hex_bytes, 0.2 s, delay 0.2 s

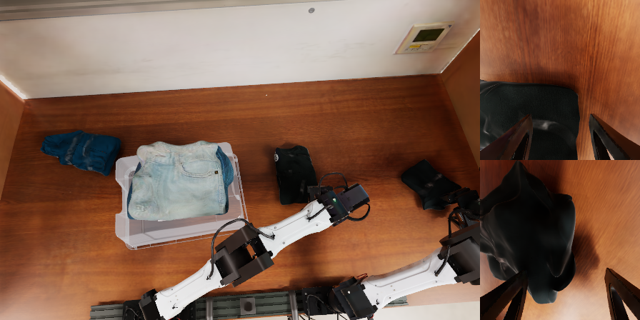R 636 915 217, -15 93 35, 38 38 -84, 71. L 227 915 247, 2 89 45, 5 45 -89, 55. Camera 955, -1 92 38, 100 1 0

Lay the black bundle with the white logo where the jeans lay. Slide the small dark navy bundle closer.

7FD8168207EF8008004BF80281881C7F680B80E784
